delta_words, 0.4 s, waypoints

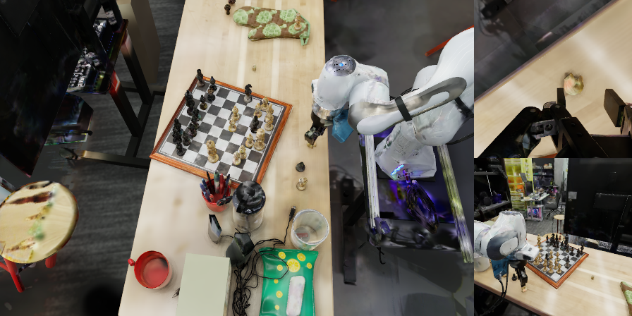R 248 1034 606, 0 100 -1, -65 0 -76, 46. Camera 1101, -1 89 46, 100 1 0

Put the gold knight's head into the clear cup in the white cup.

R left 5 down 56 away 8 close 8
